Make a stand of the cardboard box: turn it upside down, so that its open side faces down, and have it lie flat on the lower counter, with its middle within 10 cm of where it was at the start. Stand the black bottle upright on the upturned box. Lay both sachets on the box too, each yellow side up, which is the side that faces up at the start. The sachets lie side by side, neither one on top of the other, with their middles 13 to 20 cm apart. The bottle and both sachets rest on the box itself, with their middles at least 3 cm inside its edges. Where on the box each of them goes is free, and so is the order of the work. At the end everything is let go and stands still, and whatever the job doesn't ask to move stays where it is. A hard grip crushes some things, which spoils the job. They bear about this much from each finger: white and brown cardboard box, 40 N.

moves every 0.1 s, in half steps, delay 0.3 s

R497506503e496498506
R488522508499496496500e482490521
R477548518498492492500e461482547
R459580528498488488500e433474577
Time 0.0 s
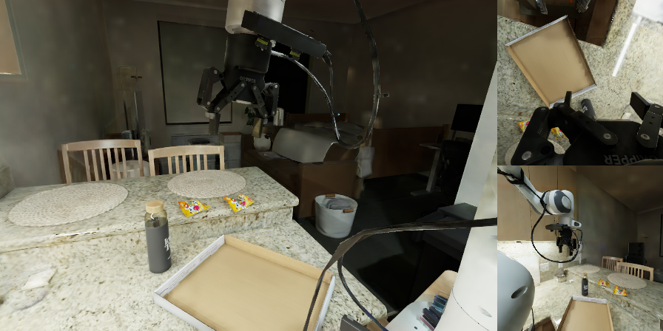C517 R493519358486599496420486441089e596434288

R444614535499482484500e402472606
R432648537496478480500e374476630
R427678534495474478500e350490646
R427704526493470477500e331508652
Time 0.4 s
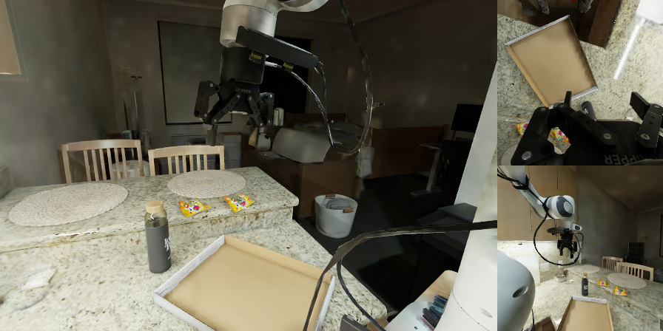C517 R491525360490599495421489439089e592433293

R434722516493468477500e320530652
R442734504491466478500e315554643
R455736492491466478500e319574629
R469730483491468480500e332588610
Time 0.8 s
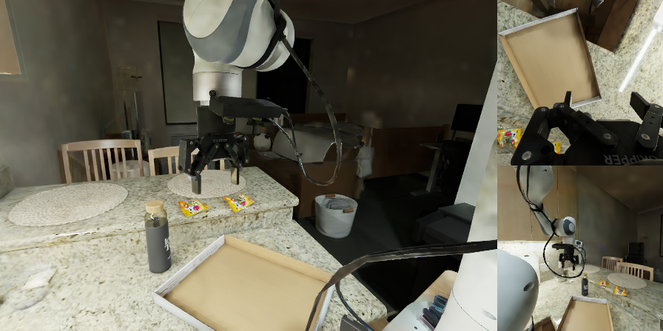C517 R483551363501600492428495430089e573431311

R482712477492470484500e351596591
R492686475494472487500e375594568
R499646477496478489500e402580549
R498598488498484492500e434558530
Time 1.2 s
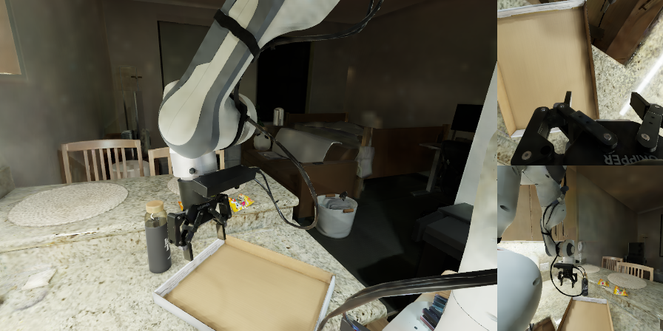C517 R478585359514598488440499420089e549440329

R496552499501490497500e465532514
R492518509502494499500
R496500512503496501500
R497494511
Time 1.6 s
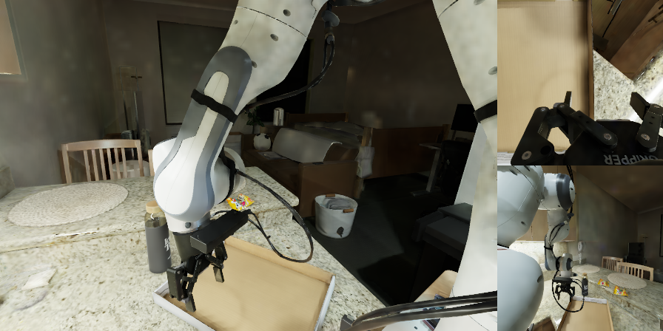C517 R479608354521597486448499414089e535451337

R501496510
R502496508
R502496506
R501496504
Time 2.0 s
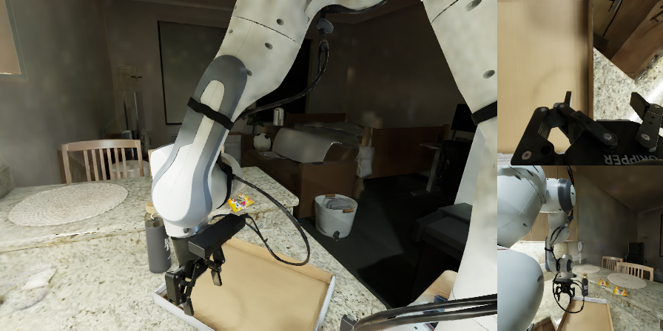C517 R478609355521597486449499414089e533453338

R501496502
R502496499
R502496499
R502496499
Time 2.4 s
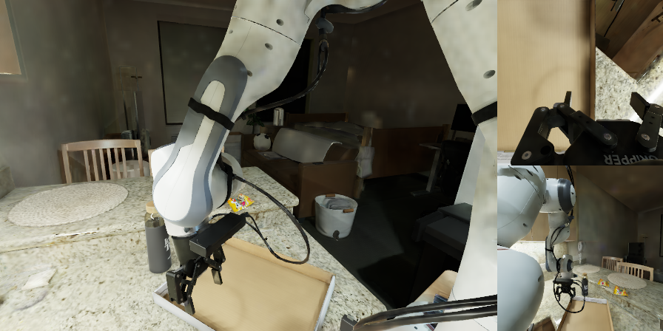C517 R478609356521597487450499413089e533453338

hold
hold
hold
R504500499
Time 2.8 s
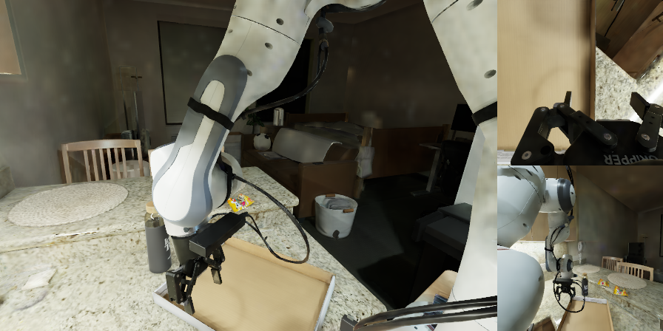C517 R478609356521597487450500413089e533453338

R504500499
R507520496500500500489
R510538492500498500489
R515574489500498500471
R518604486500498500479
R518616486499500498470
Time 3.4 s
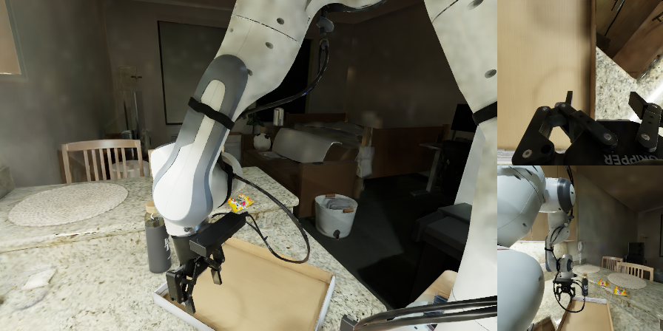C517 R478609356521597488450500413082e533453338

R515618487499500498479
R508598491499502498489
R501580496
R493558498
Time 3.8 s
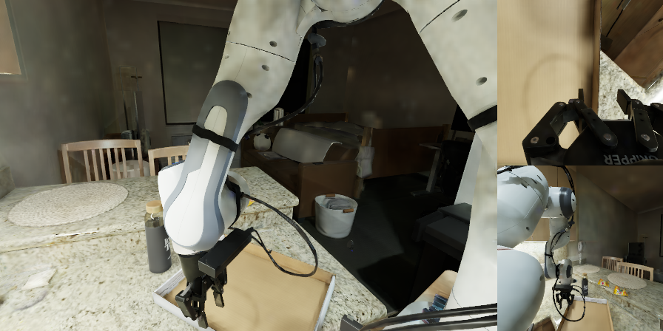C517 R482620354521597488452500412051e528458340

R490546501
R488534502
R486526502
R486522502
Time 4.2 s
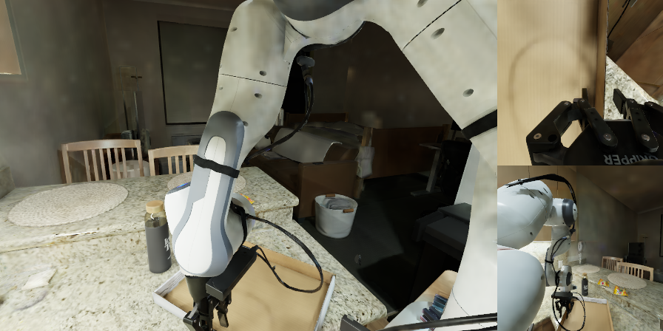C517 R485630352521597488453499412045e524464342

R488518502
R488518502
R490518501
R492518501
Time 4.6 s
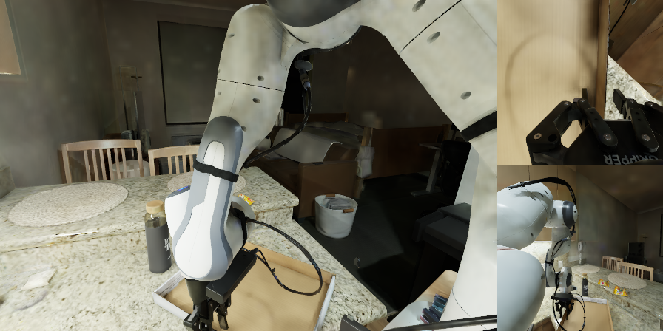C517 R485631352521597488453499412045e523466343

R494514500
R496508499
hold
hold
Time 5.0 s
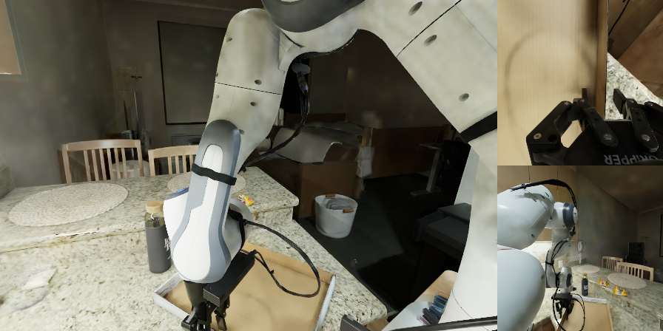C517 R484633352521597488452500412045e522467343

R502496499
R502496499
R504496499
R504496499
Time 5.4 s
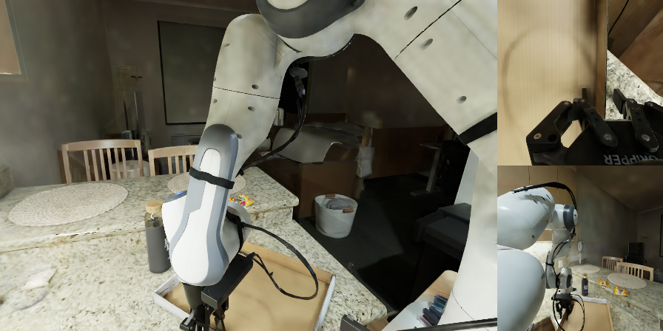C517 R483634352521597488451500413045e521469343

R504496499
R504496499
R504496499
R504496499
R504496499500500500460
R504496499500500500460
R504496499500500500460
R504496499500500500469
R504496499500500500478
R502496499500500500488
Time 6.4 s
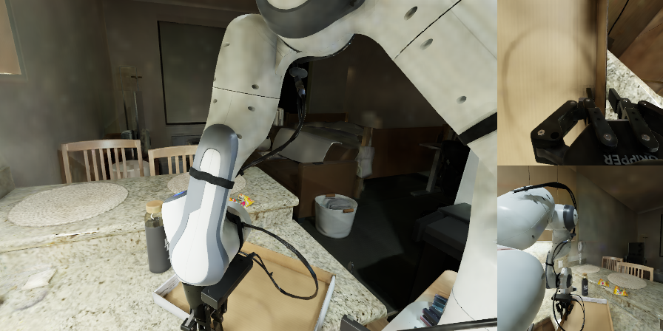C517 R483634352521597488451500413026e521469343

R502496499
R500496500
R500476500497504503500
R500456500492508507496
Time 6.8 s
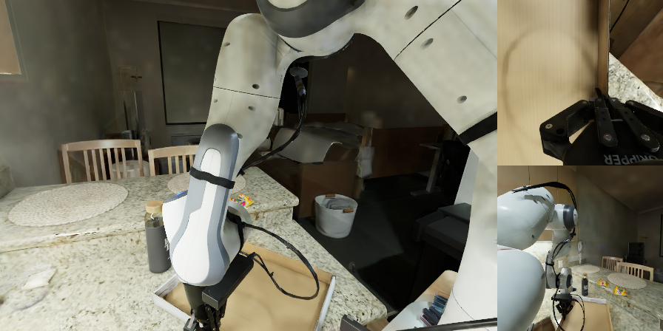C517 R483634352522597488451500413004e521468343

R507416502481518513496
R511384503469528521496
R516360522463534527496
R518348542459536530496
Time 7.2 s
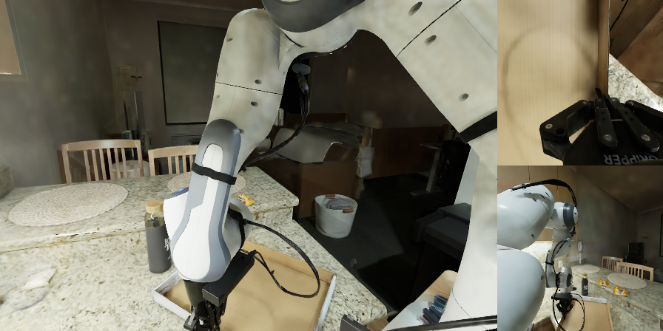C517 R483631352520597487450499414004e524466344

R514346561459534535496
R504350568459532537496
R493356570461530540496
R483358569462530544496
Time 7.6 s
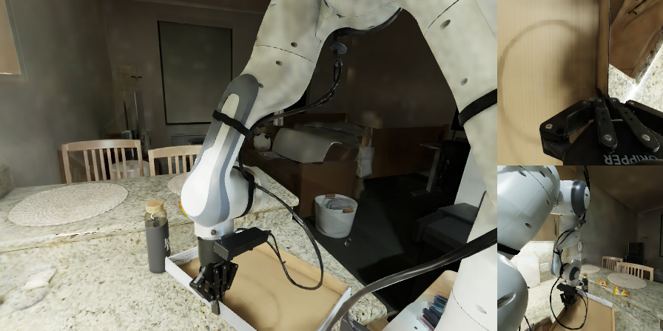C517 R484613357504595469436478426004e541455351

R473362566463528548496
R463362567464528552496
R458366564465526554496
R457368562466524557496
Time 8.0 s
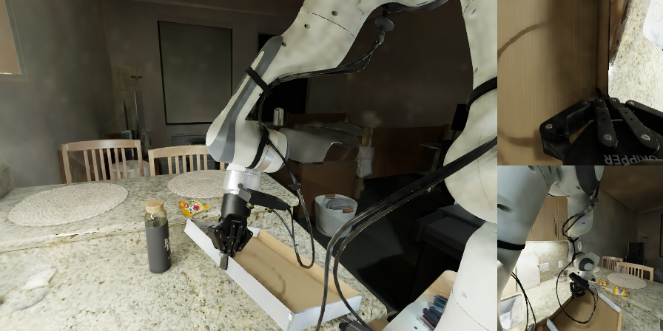C517 R487594368481586453431454444004e559446352

R459374560469522561496
R460378557470522562496
R463388554473522564496
R467394553473520566496
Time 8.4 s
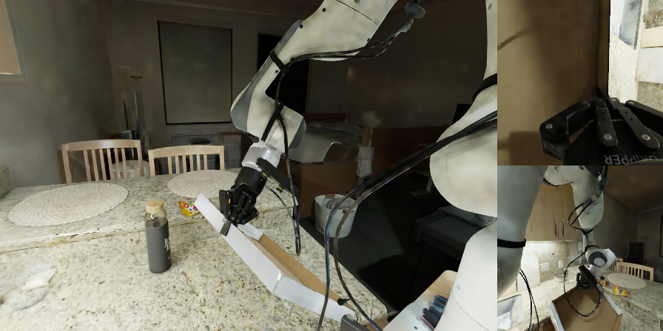C517 R486577376456570444437432464004e568443351

R472408549476518569496
R476418548475516571496
R482432548476514573496
R487442551474514574496
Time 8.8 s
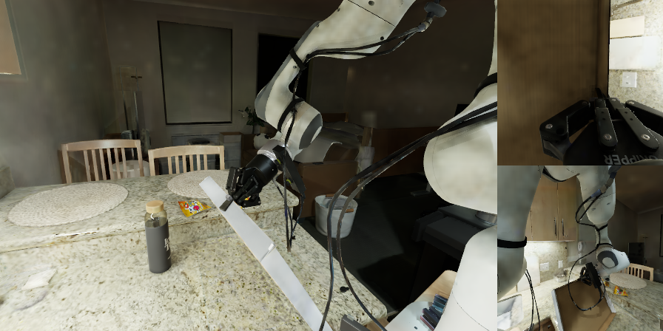C517 R485562381433545441456412482004e575444354

R493454555476512573496
R500466557476512573496
R505478561477512571496
R511488564478512566496
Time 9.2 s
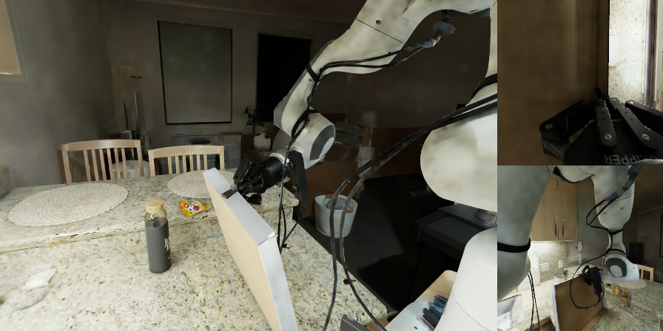C517 R486556381424521439478403493004e581449361

R514496563481510559496
R517500558486510553496
R513504553490508541496
R509506547494508532496
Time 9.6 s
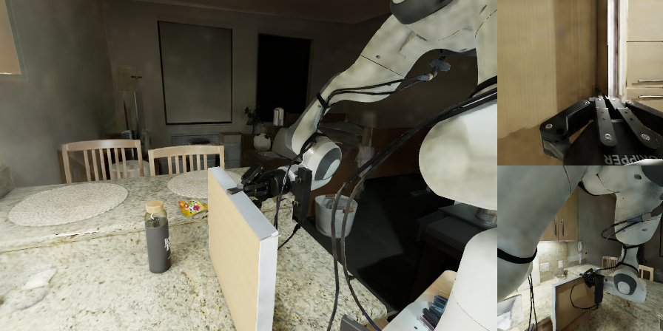C517 R489555383420493440505400505004e588461373

R503504541497506524496
R500502538499506517496
R499502536501506515496
R501500534502506512496
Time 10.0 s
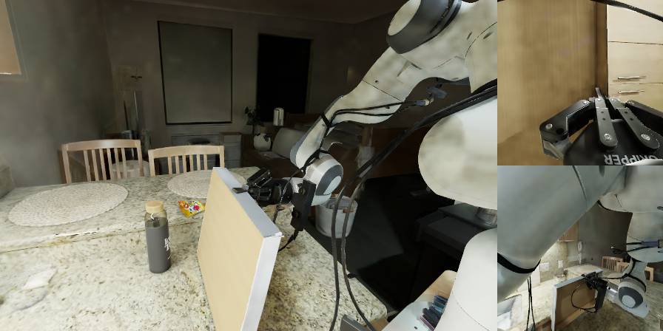C517 R491555386422477442520403511004e593472379

R501500534502506512496
R501498529503506509496
R501498521502504508496
R502496512502504506496
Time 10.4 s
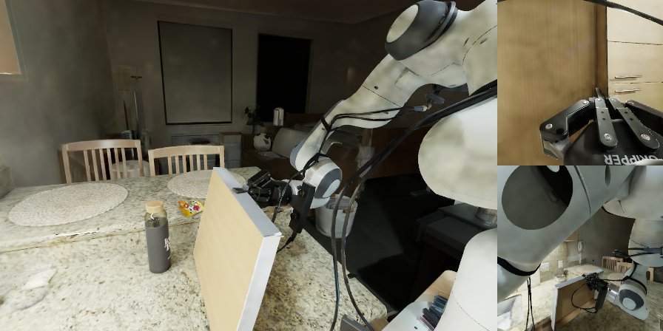C517 R491556387422474443523404512004e594475381

R502496506
R502496499
R499494498
R499494496
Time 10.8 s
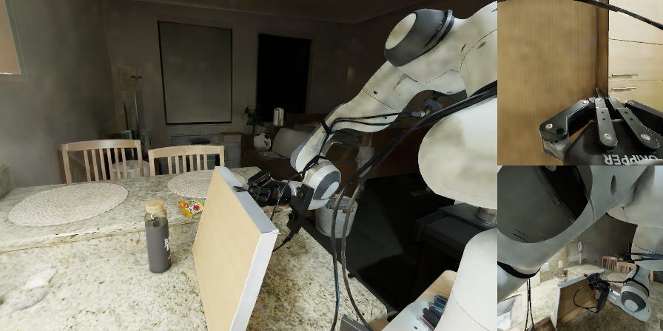C517 R491556391422472444527404511004e594478382

R499494496
R499494496
R499496496
R499496496
R499496496
R499496496
R499496496
R501498497
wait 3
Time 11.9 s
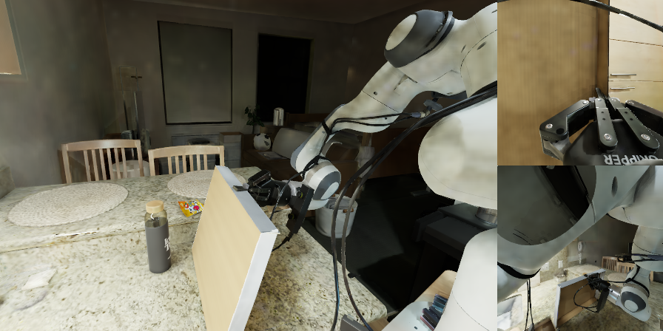C517 R491556391422471444528405510004e595478382

hold
hold
hold
hold
hold
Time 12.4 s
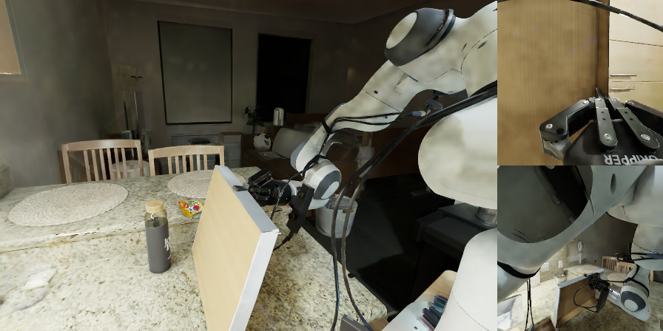C517 R491555390422471444528404510004e595477382

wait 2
R498502501499500498526
R498502501499500498526
R498502501499500498523
R498502501499500498514
R498502501499500498505
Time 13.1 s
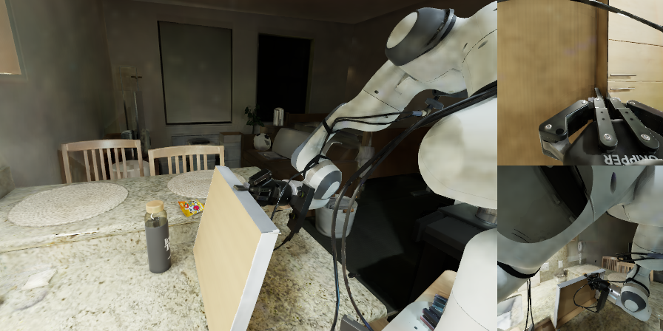C517 R491555390422471444528404510011e595477382

hold
R498502501502500493507
R498504501504500488507
R508508504510500473520
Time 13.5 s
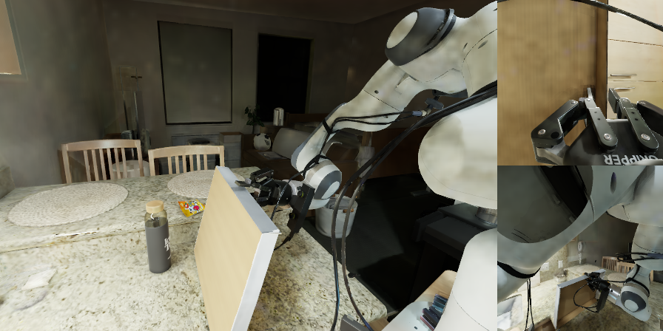C517 R491555390422471444528404510030e595477382

R515514506515500461515
R533522512522500451521
R549530513524500444512
R568544515526498439515
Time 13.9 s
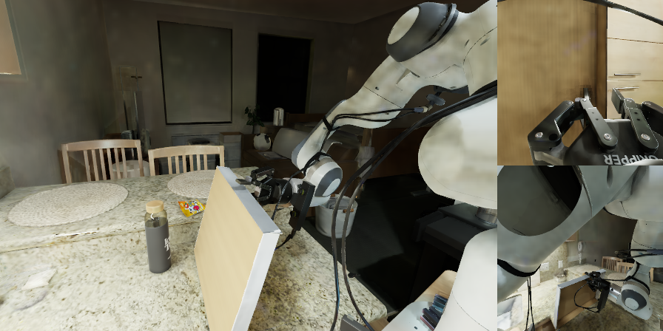C517 R492556391420477444522403509045e594474380

R581556515526496437508
R590572517526494439512
R593586520523494442506
R590600519521494449505
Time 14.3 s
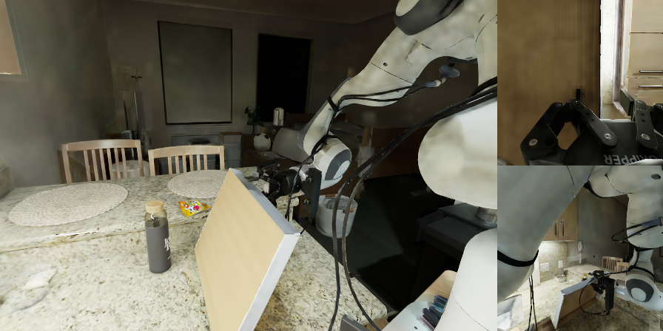C517 R498560395417503445497400500065e592462373

R587608520517494455500
R580618520513492462508
R576624519511492469508
R568634520509492476506
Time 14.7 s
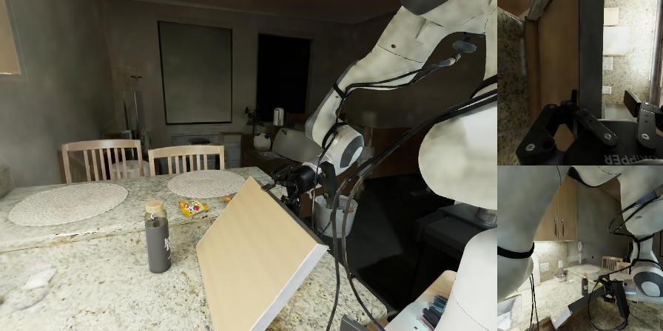C517 R512571400421531447469405489074e590455367

R560642522506492481500
R550650525504492488507
R544656525504492492507
R535654524503490497505
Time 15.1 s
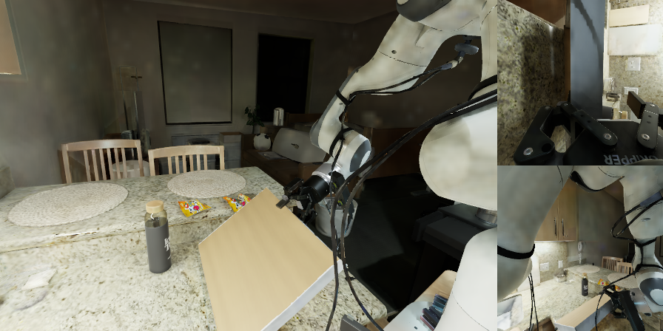C517 R525586402427547449454412485082e590457369

R530650522502490499500
R523634520503490501500
R518620517503490501500
R518602515503490501500
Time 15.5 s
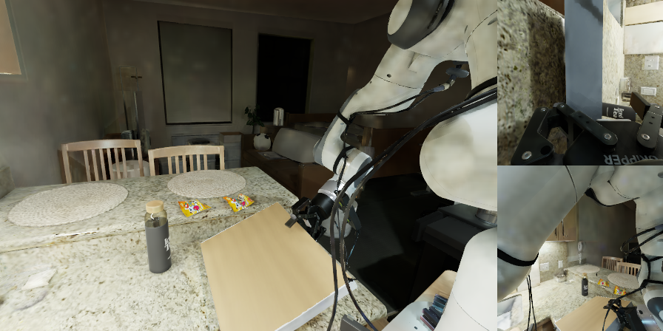C517 R533603405430551450449415484089e592467376

R520588515504490501500
R529570518504490501500
R537558517504490501500
R546546519503490501500
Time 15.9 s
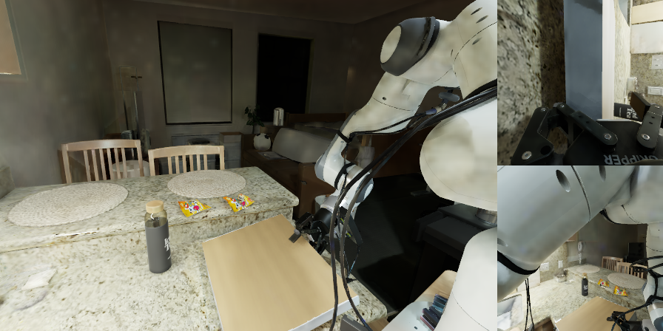C517 R537616407430551450450415485089e594477382

R552536519501490502500
R546528512499490504500
R539524508500490506500
R523522499498490507500
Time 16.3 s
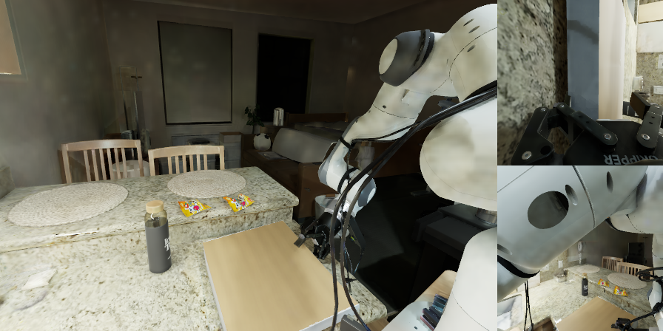C517 R542621411431553451448416483089e596482384

R513524494498490507500
R504524488497490505500
R500526487497488505500
R500524487497488505500
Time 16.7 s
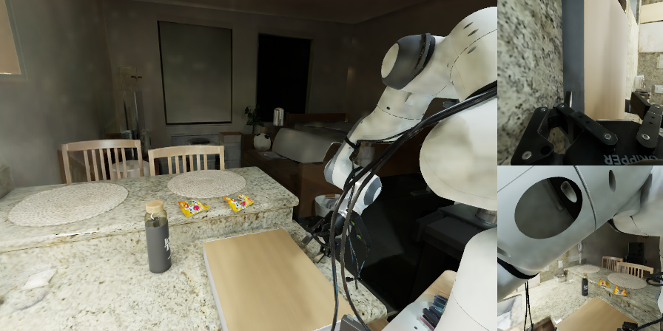C517 R548622414431553452448416483089e597483384

R500524487499490504500
R499522492499492504500
R498518494499494504500
R497508499
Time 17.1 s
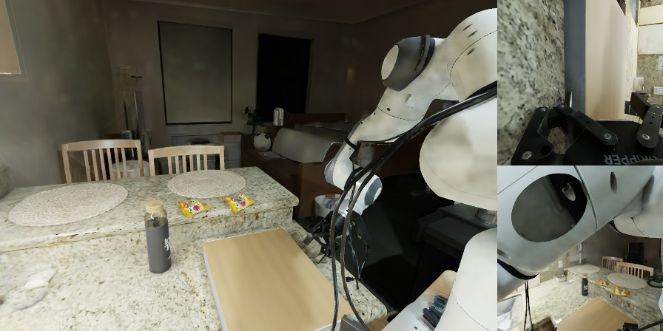C517 R549623413431552450449416482089e598485385

R496502501
R497496503
R498494501
R500494500
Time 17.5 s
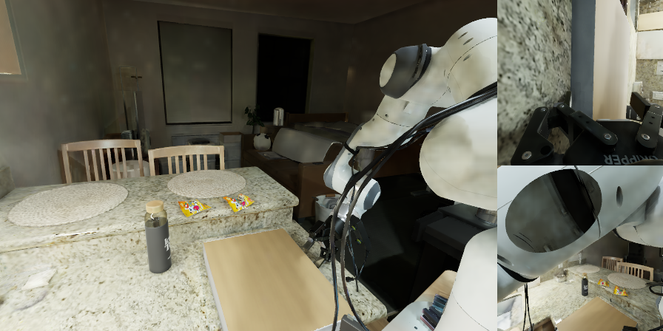C517 R549625412432551447451415481089e598488386

R501494497
R501494497
R501496497
R501496497
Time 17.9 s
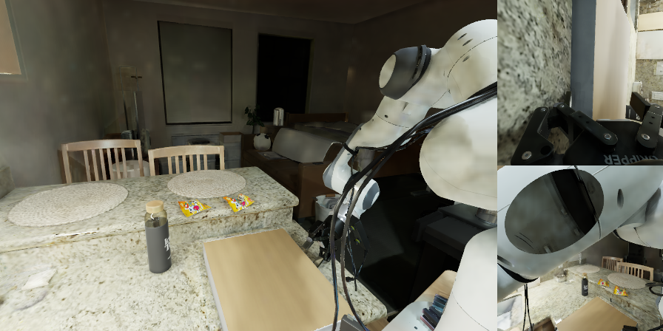C517 R548625412432551447451415481089e598488386

R501496497
R501496497
R501488497503500497493
R501480497504500494493
R501462497511500488475
R499446498517498482479
R491436505525498475466
R483430512530496469476
R459430530536496461477
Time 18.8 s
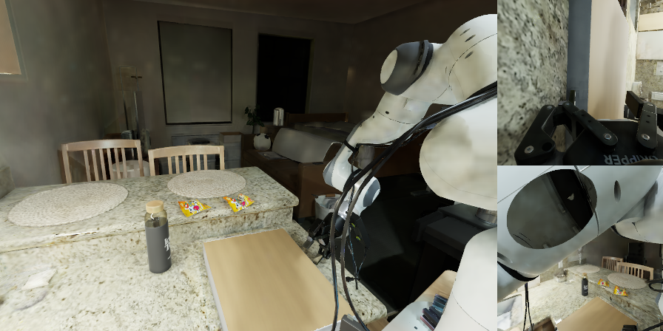C517 R548621413433554449450416478069e597483384

R438434550542496455487
R412444573549494450495
R394450587552494447500
R387462598555494444500
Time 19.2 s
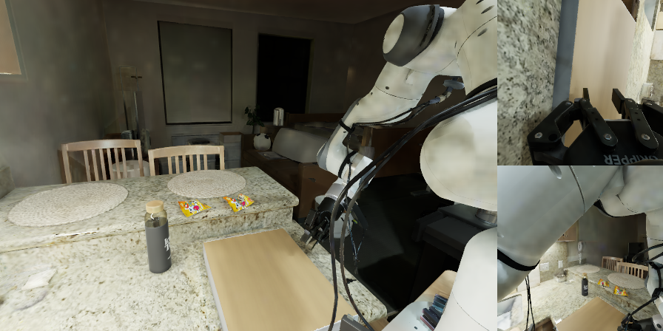C517 R545613418441567455442426466038e591470379

R386472607555496444500
R391486612556496446500
R394498619555498450500
R401510621548498459500
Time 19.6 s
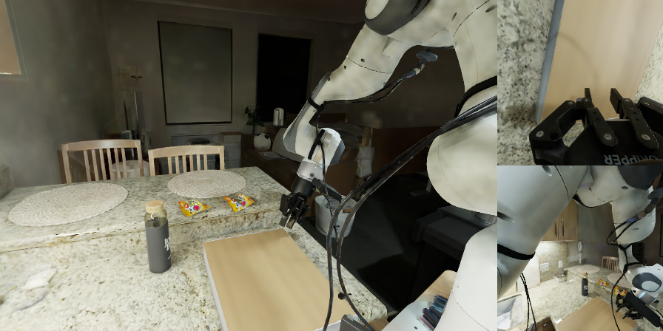C517 R529605431462589473428454448036e575460372

R407522619539500466500
R426536608529500478500
R441546602520502485500
R455542586514502491500
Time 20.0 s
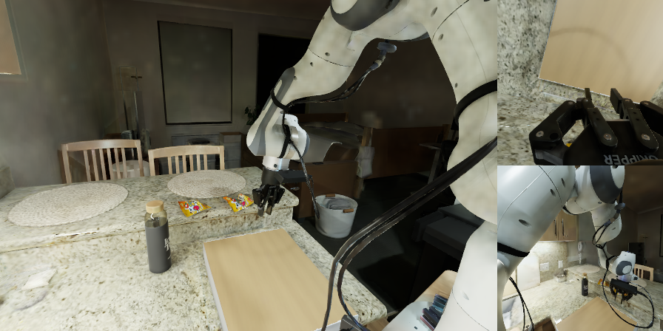C517 R513602444486599496423487437036e558460367

R462534576509502495500
R464524564506502498500
R463516554
R463512548
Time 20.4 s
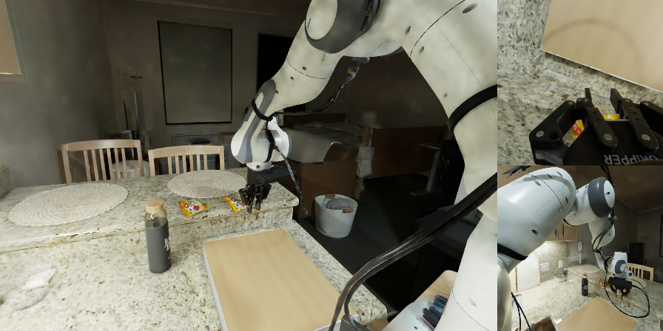C517 R504605455493600504423498437036e548467369

R464512545
R470512535
R475514527
R484508516
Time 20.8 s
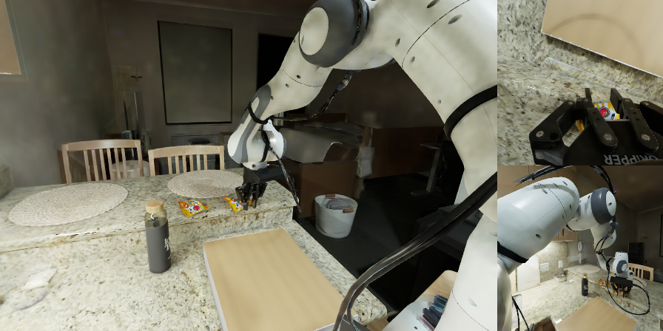C517 R500605463493600506423498437036e547472372

R490502508
R494484500
R499468496
R490446516503504497500
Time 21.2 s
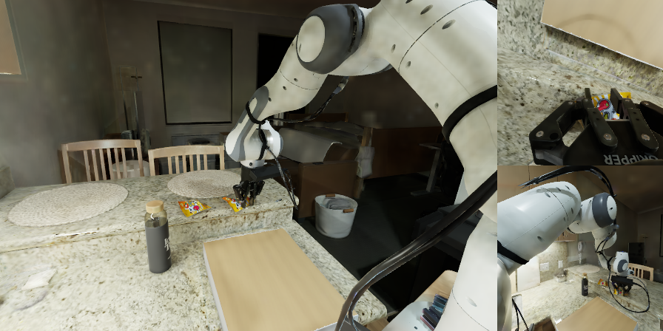C517 R499605465492600506422498437036e546474373

R483430533506506500500
R472432562512510504500
R462444584515512508500
R464468577513512506500
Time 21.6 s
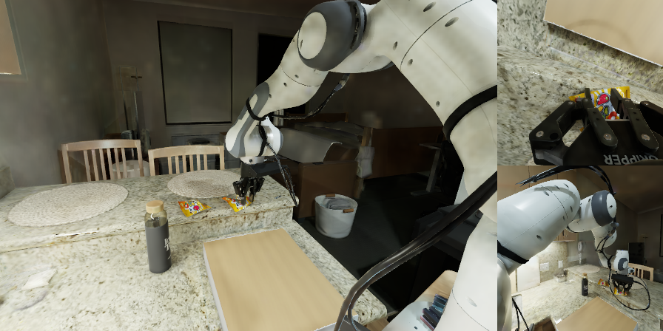C517 R498600467492599507422498437036e547473372

R469488565510510505500
R474508542506508504500
R479516526
R482518516
